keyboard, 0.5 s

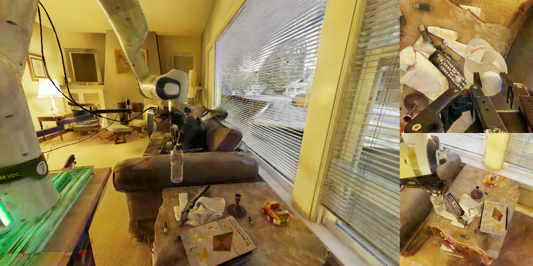R -107 278 742, -5 100 -2, -48 -1 88, 29. Camera 579, 0 27 96, 100 -2 0

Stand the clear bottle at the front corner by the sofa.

> a36 f39 w24 q5 x29
